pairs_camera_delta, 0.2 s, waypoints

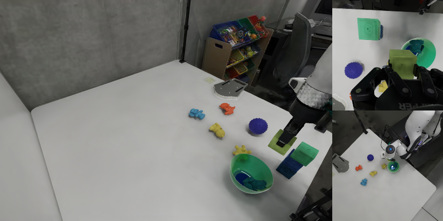R 399 100 547, -1 76 65, -75 43 -50, 48. Camera 641, 2 -75 -66

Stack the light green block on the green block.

position x=+78 y=-17 z=-20 rotation rx=+0.5 ry=+1.6 rz=+1.9 grip=-40
